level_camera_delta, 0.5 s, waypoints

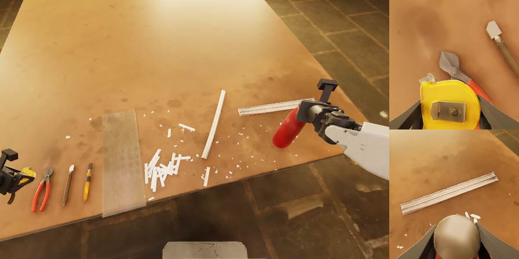R 393 532 422, 18 57 80, 98 -1 -21, 40. L -642 718 228, 18 90 39, 91 0 -42, 54. Base. Head 0 58. Camera 810, 0 85 52, 100 0 0

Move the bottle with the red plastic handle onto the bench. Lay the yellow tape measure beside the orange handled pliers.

R475505504502496500460 L434520487500498501459 B500500500
